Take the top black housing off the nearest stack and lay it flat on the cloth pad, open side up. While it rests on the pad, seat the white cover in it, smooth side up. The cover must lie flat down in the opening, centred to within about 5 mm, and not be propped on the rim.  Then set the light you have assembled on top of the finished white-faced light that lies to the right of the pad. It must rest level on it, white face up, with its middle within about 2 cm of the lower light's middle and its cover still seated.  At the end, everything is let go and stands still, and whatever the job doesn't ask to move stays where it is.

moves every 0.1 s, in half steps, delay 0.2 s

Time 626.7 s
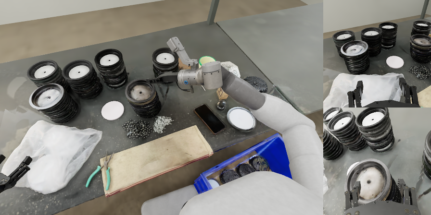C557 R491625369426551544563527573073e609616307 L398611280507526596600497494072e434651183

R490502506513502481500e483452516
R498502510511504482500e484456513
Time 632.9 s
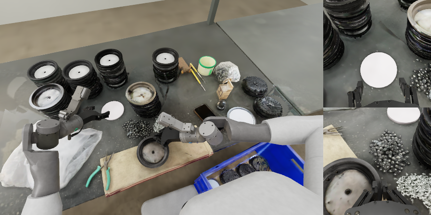C557 R492669319422559520524500597009e623613301 L430656347527564572593501464072e420639226

R501508496 L508548525488510505500
R502506499 L503526511493504502500
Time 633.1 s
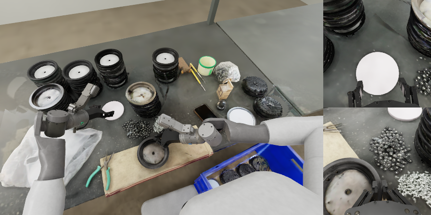C557 R492671319422560520524500597009e623614301 L432663352530570565591500458072e420635233

R502506499 L503508505
R502506499
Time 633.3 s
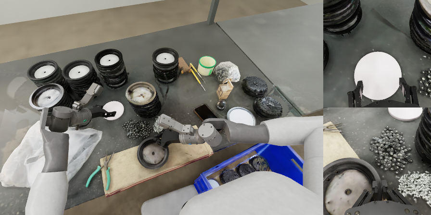C557 R492671319422559519524500597009e623614301 L433667354531572562589500455072e421634236

R502506499
R502506499
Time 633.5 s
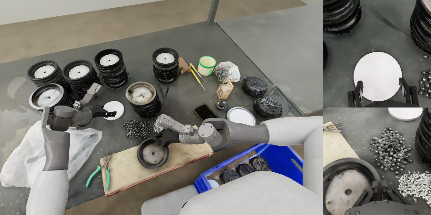C557 R492671319422559519524500597009e623614301 L433668355531573561589500455072e421633237

R502504499
R502504499
R502504499
hold
L507502514
L513502530
L523502553
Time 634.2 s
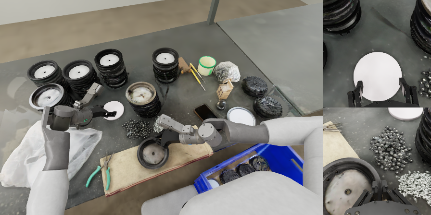C557 R492671319422559519524500597009e623614301 L433668355531573561589500455072e421633238

L528502569
L536504577
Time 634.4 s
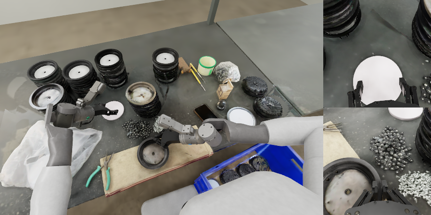C557 R492671319422560519524500597009e623614301 L435669359531573561589499455072e423633242

L535506579
L522524551
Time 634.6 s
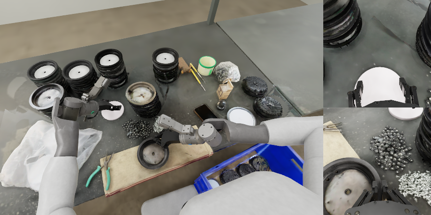C557 R492671319422560519524500597009e623614301 L438669366531573561589500455072e427631249

L509538523
L497540503
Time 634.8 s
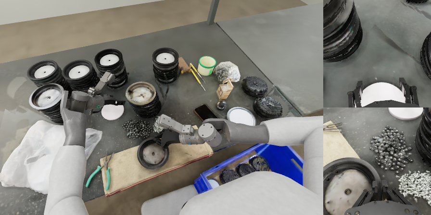C557 R492671319422560519524500597009e623614301 L442670374531573561589500455072e432629255

L500528500
L494514490
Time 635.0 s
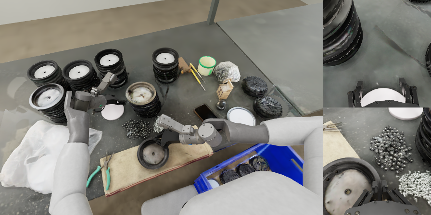C557 R492671319422560519524500597009e623614301 L442674375531573561589500455072e434629257

L492506482
R500498500500500498523 L485502471
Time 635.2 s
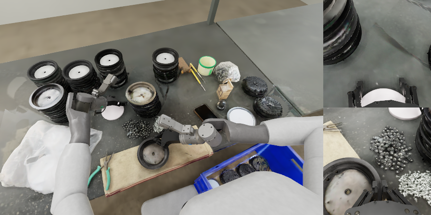C557 R492671319422560519524500597009e623614301 L442676375531573561589500455072e434630256

R500494500500500498523 L480502466
R496472501501500502520 L479502462
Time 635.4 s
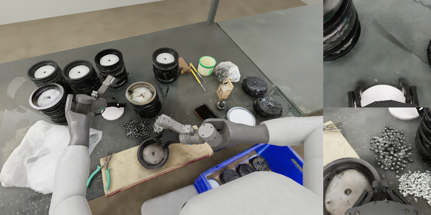C557 R492671319422560519524500597009e623614301 L441677374531573561589500455072e433631255

R494456500500500502507 L479502462
R470440521499512510510 L484502467
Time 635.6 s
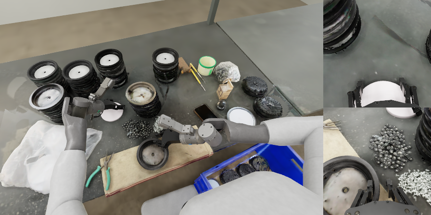C557 R493672318423561519524500597029e623614301 L439677369531573561589500455072e430633251

R447434536498524516508 L486502474
R423456542493532521512 L496484491
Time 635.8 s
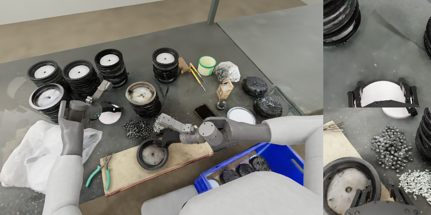C557 R492668319423561520526501597034e622613301 L437677366531573561589500455072e428634247

R410474553492540525508 L501466504
R406488552489542526512 L488456489494508507500
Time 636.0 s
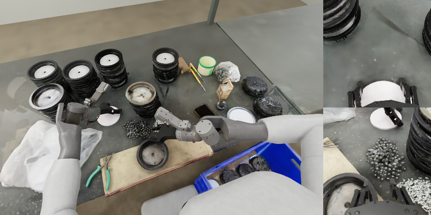C557 R487663323422557527536505593041e618615303 L436677364531573561589500455072e427634246

R405488550489542526508 L476460465484514513500
R403494556490536522510 L448476437474518520500
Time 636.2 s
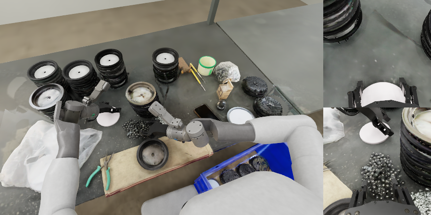C557 R478661329423551538550511586048e610621305 L436673363531574559589499454072e426632246

R401498557491530520506 L436492420469524523500
R407506565495522513505 L433498423471522524500
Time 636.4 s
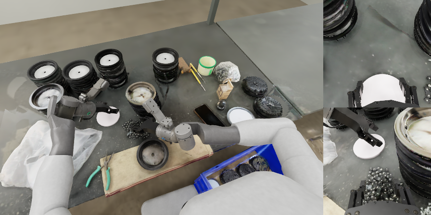C557 R469661335425546547561519577054e599627306 L434670358531580551586500448072e423627246

R409514565498512508500 L439498431476518521500
R419512566499506504500 L458498448481514516500
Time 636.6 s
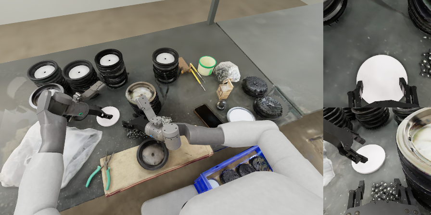C557 R459662341427544553566524571059e588631306 L427670349528588539581500441072e419620246

R426508562 L467498461485510511500e485454494
R442502549 L482498481492506506500e489462495
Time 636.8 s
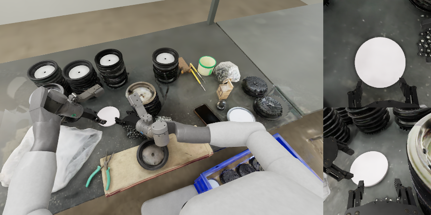C557 R450665347428543555568526568060e578631305 L422670343524592530577500436072e417615245

R455500538 L483498494
R474494520 L496500499
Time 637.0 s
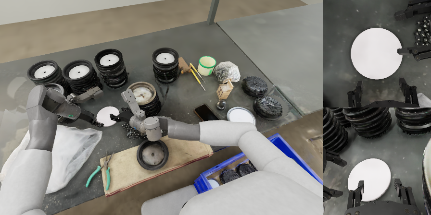C557 R443667353429543555568526568060e571631305 L420670339523594524574499433072e416611245

R490490508
R495488503
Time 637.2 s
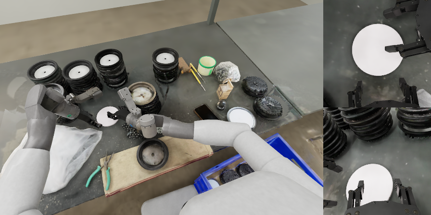C557 R440668356429543555569526568060e566630304 L419670339522595524574500433072e416610245

R495488503
R496488501
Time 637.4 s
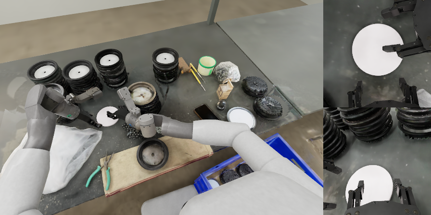C557 R440668356429543555569526568060e566630304 L419670339522595524574500433072e416610245

R496488501
R496490501
R496494499
hold
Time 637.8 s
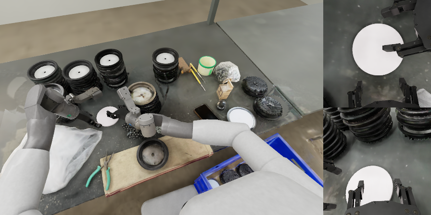C557 R439668356429543556569526568060e565630304 L419670339522595524574500433072e416610245

hold
hold
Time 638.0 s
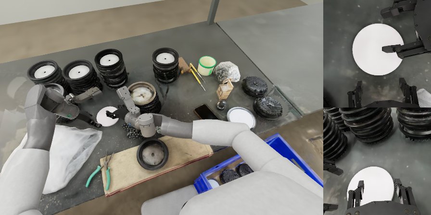C557 R439667356429543556569527568060e565629304 L419670339522595524574500433072e416610245

R499508506 L502510500
R495516511 L504520501
R495526513 L506530501
